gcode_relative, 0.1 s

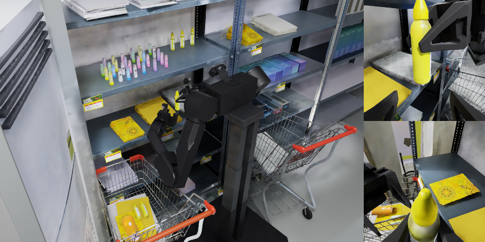R 332 74 274, 41 86 -30, 90 -44 -1, 28. L 300 131 226, 40 -92 0, -92 -40 1, 59. Camera -904 1084 1214, 63 -53 -56, -65 -76 0

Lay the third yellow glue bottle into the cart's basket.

T1 G91 G1 X0.4 Y0.3 Z-1.1 A0.0 B0.0 C0.0 S0.0
T2 G91 G1 X0.0 Y0.0 Z0.0 A0.0 B0.0 C0.0 S60.3
